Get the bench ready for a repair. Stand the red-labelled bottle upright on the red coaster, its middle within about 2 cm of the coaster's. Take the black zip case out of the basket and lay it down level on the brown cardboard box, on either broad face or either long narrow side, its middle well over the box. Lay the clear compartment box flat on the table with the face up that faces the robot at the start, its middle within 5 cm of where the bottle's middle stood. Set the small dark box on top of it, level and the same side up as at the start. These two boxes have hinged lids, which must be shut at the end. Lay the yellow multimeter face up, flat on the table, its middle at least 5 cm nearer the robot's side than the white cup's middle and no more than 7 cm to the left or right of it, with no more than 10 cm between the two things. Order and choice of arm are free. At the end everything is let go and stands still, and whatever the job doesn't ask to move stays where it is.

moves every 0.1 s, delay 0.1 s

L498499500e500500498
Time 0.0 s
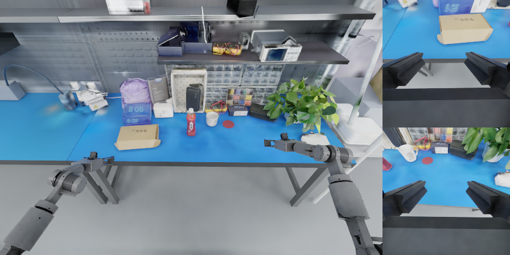C544 R611682421497566575600500504075e621638282 L385697404500567574600500500076e383640262 E500543

R501502498 L495496499503498500500e499500494
R501502498 L490492499506496500500e498500487
L487489498507496501500e497500483
L485484496509496500500e496499479
L486480493512496500500e495498473
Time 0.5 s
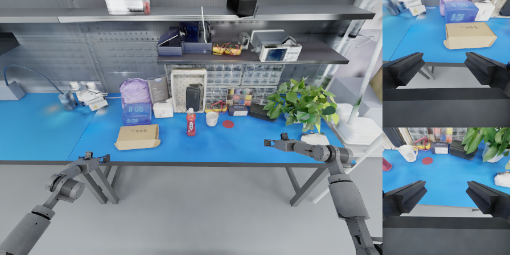C544 R611682422497566575600500504075e621638282 L379693404495560580600501505075e382640257 E500543

L490477490513498500500e494497469
L498475487513501500500e494495468
L508474482513503498500e494494465
L519476477512507497500e494492463
L529481471510510497500e494490463
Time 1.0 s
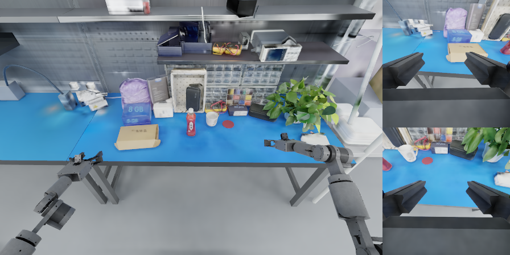C544 R611682421497566575600500504075e621638282 L378679398496539592600497505075e379638241 E500543

L539486465507513496500e495489463
L547493458504516496500e495487464
L551501452500516493500e495486465
L553509446496516493500e495485467
L552515442494517496500e497485469
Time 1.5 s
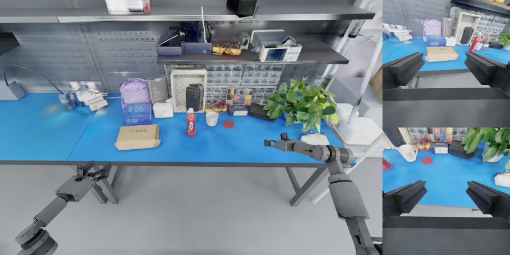C544 R611682421497566575600500504075e621638282 L398674381520529593598488483075e377632224 E500543

L548519440492517496500e498485472
L541520442491514495500e498486476
L535520446491512496500e498487479
L528518453491510497500e499489483
L519513464492507498500e499492488
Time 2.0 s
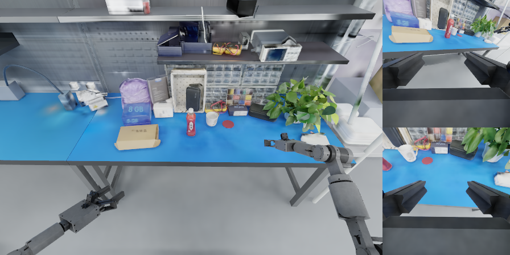C544 R611682421497566575600500504075e621638282 L422684351547538579588475459075e375625210 E500543

L512507479495504499500e500495493
L505503492e501498497
L502500498
L502499499
L502499499
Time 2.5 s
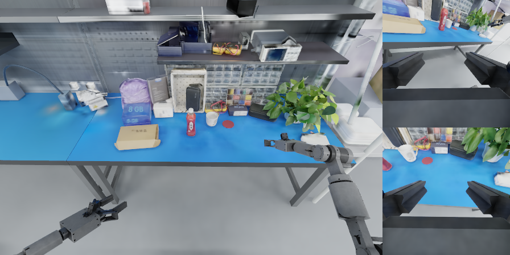C544 R611682421497566575600500504075e621638282 L427687342553543573585471455075e375623207 E500543

L502499499
L502499499
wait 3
R494501499500499500500e500500499
R477507494501495499500e498501493
R454514487501490497500e496503486
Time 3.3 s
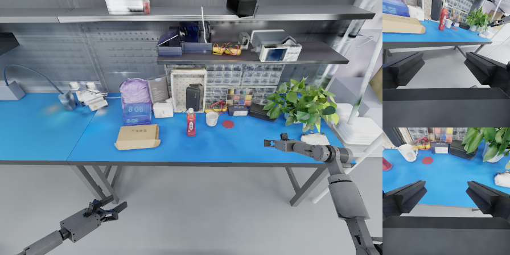C544 R610682421496566575600499506075e621639280 L427687342553543573585471455075e375623207 E500543

R432520478502486497500e494504481
R412524466503482497500e493505474
R398526453503479498500e493504470
R385526438503477499500e492503468
R379522423503476501500e492502465
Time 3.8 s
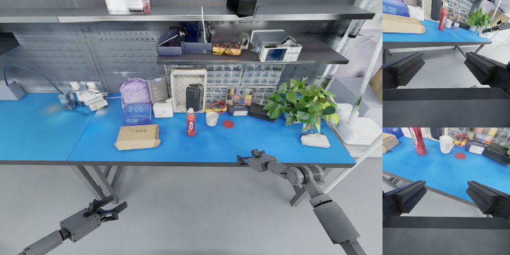C544 R566694403476563574593493536075e618641268 L427687342553543573585471455075e375623207 E500543

R380516411504476503500e493501465
R383509400504476505500e495499464
R392501394503477507500e495498466
R405494395502480508500e495497469
R422489404502483508500e496497474
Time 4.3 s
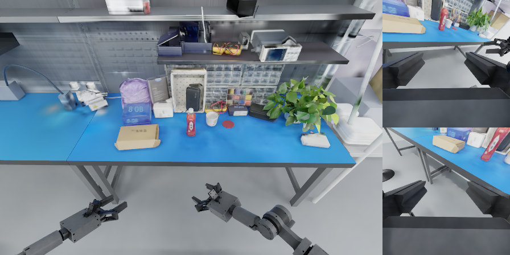C544 R506699352441554560569496572075e615641251 L427687342553543573585471455075e375623207 E500543

R437486416502485507500e497497479
R456487436501489506500e498497485
R476491462500494504500e499498491
R492497486e499499497
R498500498
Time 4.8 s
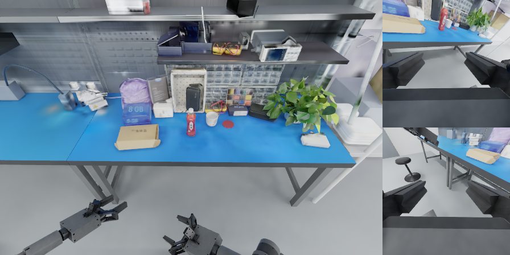C544 R481694317425547547553501585075e614639242 L428687342553543573585471455075e375623207 E500543

R500500500
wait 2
B505499500
B510498500
B515497499
B518496499
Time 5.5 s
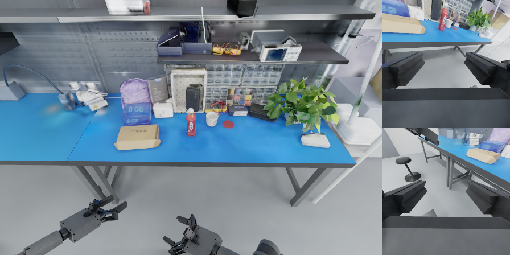C544 R481694317425547547553501585075e614639242 L428687342553543573585471455075e375623207 E500543

B519495499
B519495499
B520495499
B520495499
B520495499
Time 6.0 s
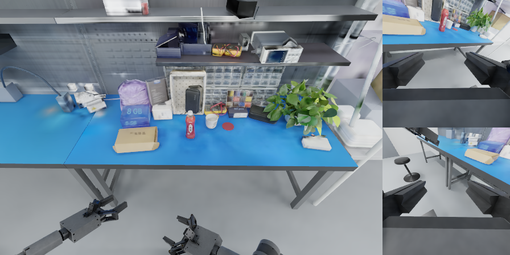C545 R482695308425547547554501584075e615640232 L429688334554543572584471455075e376623199 E500543

B520495499
B520495499
B519495499
B519495499
B519496499
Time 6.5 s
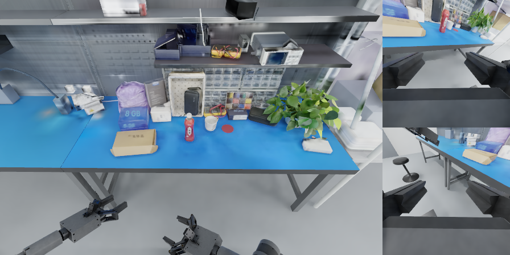C544 R479701313425547547553501585075e612646237 L426694338554543572584471455075e373630204 E500543

B519496498
B520496498
B520495498
B520495499
B520495499
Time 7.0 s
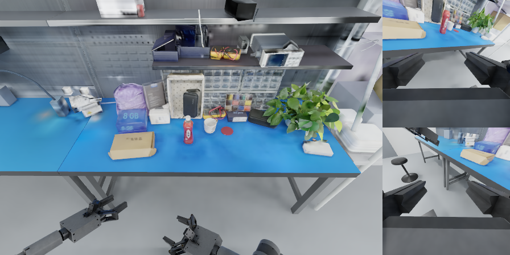C544 R479696312425547547554501584075e611641236 L426689337554543572584471455075e372624203 E500543

B520495499
B519495499
B519495499
B519495499
B520495499
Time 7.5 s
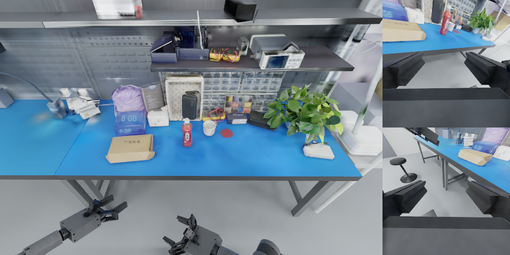C544 R479702314425547547553501585075e611647239 L425695339554543572584471455075e373631205 E500543

B520495499
B520495498
B520495498
B520495498
B519495499
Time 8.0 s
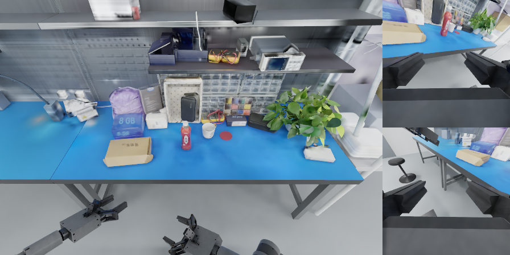C544 R479693309426547548554501584075e611638232 L426686335554543572584471454075e371621201 E500543

B519495499
B519495499
B519496499
B520496499
B520496499
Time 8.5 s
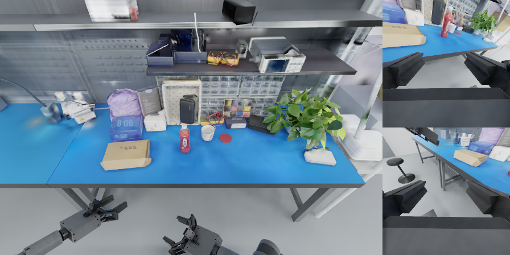C543 R481696313425547546553501585075e615642238 L428690338553543573585471456075e376625203 E500543

B520495499
B520495498
B520495498
B520495499
B519495499
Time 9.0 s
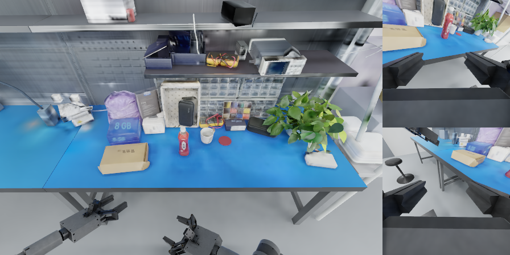C544 R478699311425547548554501584075e610644235 L425692337554543572584471454075e371628203 E500543

B519495499
B519495498
B519495499
B520495499
B520495499
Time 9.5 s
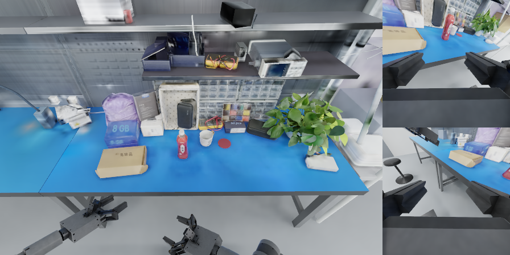C544 R479697312425547547554501584075e611642236 L426690338554543572584471454075e372626204 E500543

B520495499
B520495498
B520495498
B520495499
B519495499
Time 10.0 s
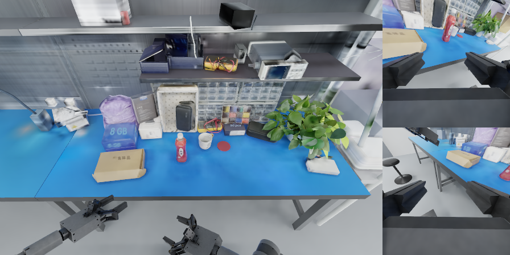C544 R480700314425547547554501584075e612645238 L427693340554543572584471454075e373629206 E500543

B519495499
B519496499
B519496498
B520496498
B520495499
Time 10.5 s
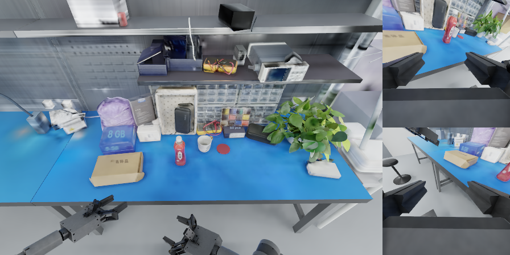C544 R479699312425547547554501584075e611644236 L425692337554543572584471455075e372627203 E500543

B520495499
B520495499
B520495499
B520495499
B519495498
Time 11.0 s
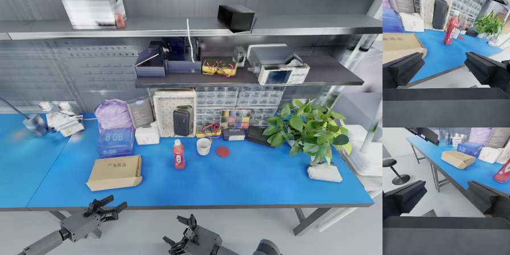C544 R478699315425547547554501584075e610645239 L425693341554543572584471454075e371628207 E500543

B519495498
B519495498
B519495499
B520495499
B520495499
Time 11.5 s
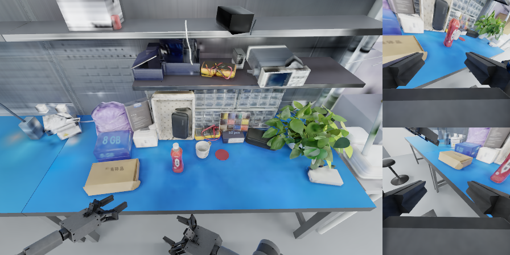C544 R478698313425547547553501585075e611644238 L425691338554543572584471455075e372627204 E500543

B520495499
B520495499
B520495499
B520495499
B519496499
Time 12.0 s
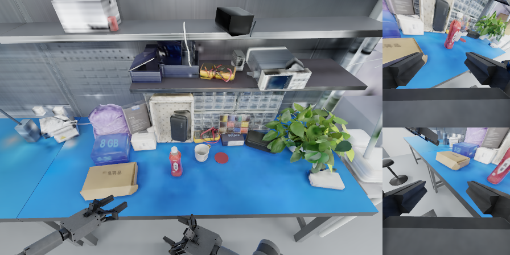C544 R477697311425547548554501584075e609643234 L424691336554543572584471454075e370626202 E500543

B519496498
B519496498
B519495498
B520495499
B520495499
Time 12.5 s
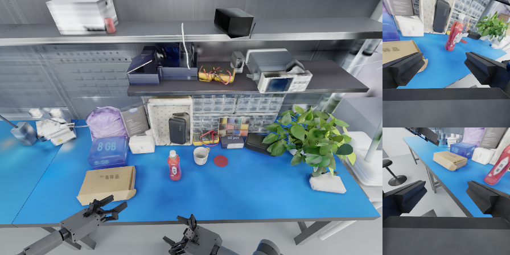C544 R473695315425547548554501584075e605640238 L419688341554543572584471454075e366624207 E500543

B520495499
B520495499
B520495499
B520495499
B520495499
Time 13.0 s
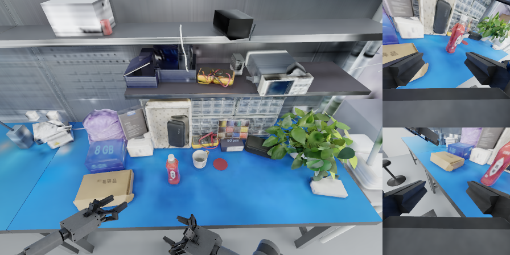C543 R474696313426547548554501584075e606642236 L421689339555543572584471454075e366625206 E500543

B519495498
B519495498
B519495499
B520495499
B520495499
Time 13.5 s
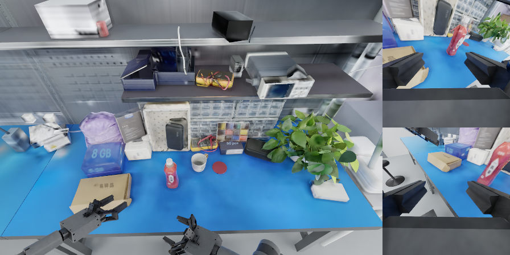C544 R476695313426547548554501584075e608641236 L423689339555543572584471454075e369624205 E500543

B520495499
B520495498
B520496498
B520496499
B519496499
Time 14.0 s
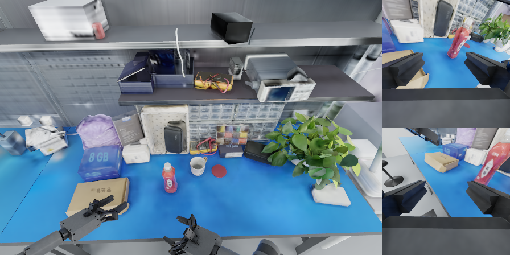C544 R474698310425547548554501584075e605643233 L420691336554543572584471454075e366626202 E500543

B519495499
B519495499
B520495499
B520495499
B520495498
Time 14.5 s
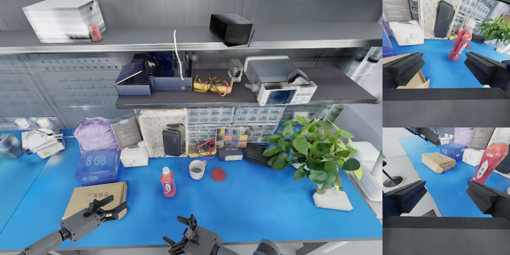C544 R476699308425547547554501584075e609645232 L423693333554543572584471455075e370628199 E500543

B520495498
B520495498
B519495499
B519495499
B519495499
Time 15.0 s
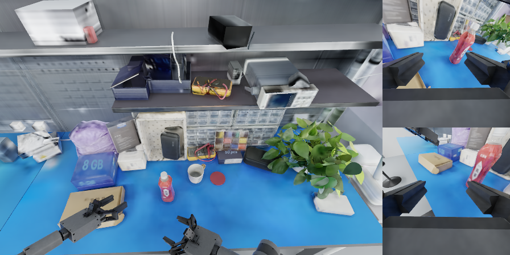C544 R476698311426547548554501584075e608643234 L423691337554543572584471454075e369627203 E500543

B520495499
B520495499
B520495499
B520496499
B520496499
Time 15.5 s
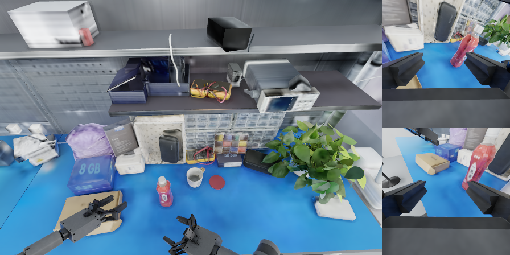C544 R477697313426547548555501584075e609643236 L424691339555543572584471454075e369626206 E500543

B520496498
B520495498
B519495499
B519495499
B519495499
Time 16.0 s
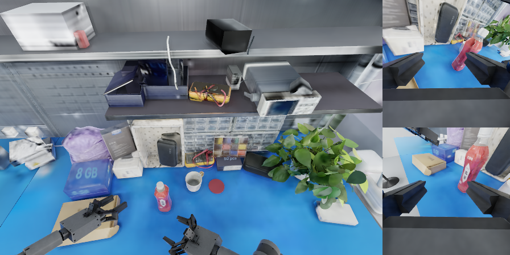C544 R478696310425547547554501584075e611641234 L425689335554543572584471455075e372625201 E500543

B519495499
B520495499
B520495499
B520495498
B520495498
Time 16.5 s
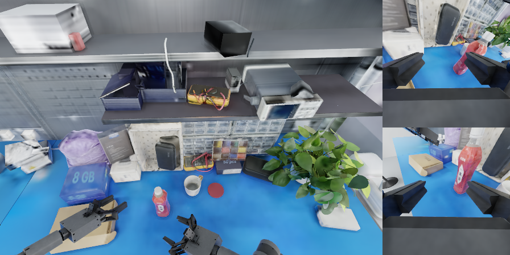C544 R478697311425547548554501584075e610643234 L425690337554543572584471454075e370626203 E500543

B520495498
B520495499
B520495499
B519496499
B519496499
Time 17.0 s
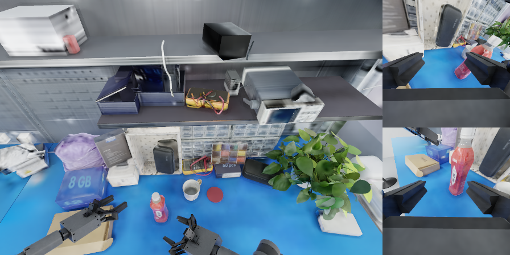C544 R477699311425547548554501584075e609645235 L424693337554543572584471454075e370628203 E500543

B519496499
B520495499
B520495499
B520495498
B520495499
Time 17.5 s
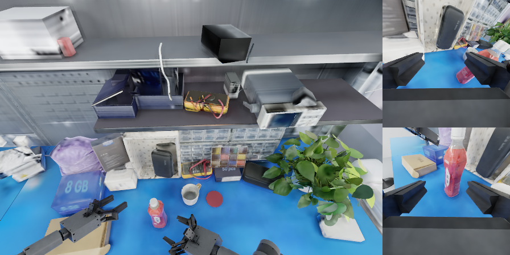C544 R478698311425547547554501584075e611644234 L425692336554543572584471454075e372627202 E500543

B515496499
B510497499
B505498499
hold
hold
